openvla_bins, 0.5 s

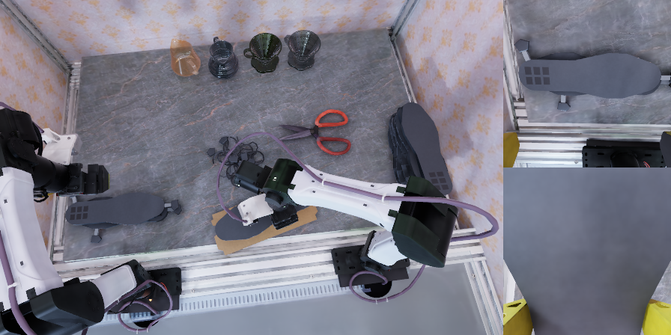R 68 105 808, 3 33 94, -38 -87 32, 65. L -385 39 676, -3 21 98, 100 -8 5, 92. Camera 878, -2 -33 -94

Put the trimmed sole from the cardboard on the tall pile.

143 96 119 125 149 162 67 128 128 128 128 128 128 255
